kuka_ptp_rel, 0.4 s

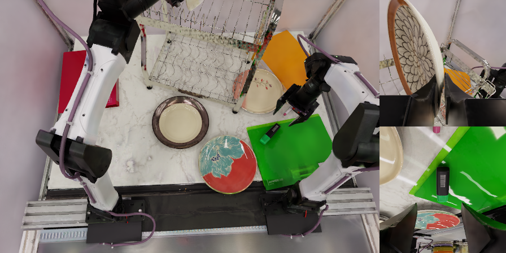R joints -10 110 84 -72 -4 39, 302 -315 86, -10 11 -99, -74 -67 1, 63. L joints -20 112 122 2 34 -18, 492 20 484, 57 -80 17, -82 -54 20, 7. Camera 7 53 815, 35 -2 -94, -4 -100 1

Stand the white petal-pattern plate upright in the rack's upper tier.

R: GRIP(62.3)
L: PTP_REL {A1 0.34, A2 -2.08, A3 -8.27, A4 6.23, A5 0.62, A6 -0.16}
L: GRIP(0.0)
